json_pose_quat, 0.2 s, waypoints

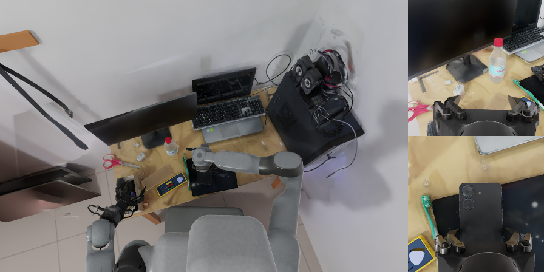R 431 11 48, 10 -1 -99, 0 -100 1, 80. L 302 328 217, 79 -22 -58, -29 -96 -2, 89. Camera 72 9 1406, 37 1 -93, 2 -100 0
{"right": {"position": [0.431, 0.011, 0.048], "rotation": [0.003, 0.999, -0.001, 0.053], "gripper": 0.080}, "left": {"position": [0.302, 0.328, 0.217], "rotation": [0.058, 0.878, -0.133, 0.456], "gripper": 0.089}}

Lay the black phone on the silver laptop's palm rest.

{"right": {"position": [0.512, -0.048, 0.058], "rotation": [0.001, 0.968, -0.245, 0.058], "gripper": 0.039}}
